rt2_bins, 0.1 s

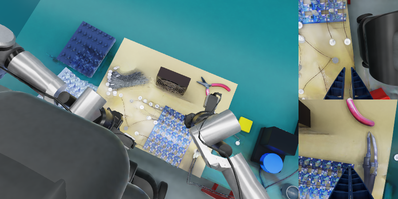R 314 -241 27, 21 2 -98, 9 -100 0, 0. L 158 30 36, -3 -25 -97, -99 13 -1, 12. Camera 147 -111 893, 20 9 -98, 41 -91 0

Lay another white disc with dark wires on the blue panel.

0 128 128 128 128 128 128 255 129 133 128 129 128 127 222
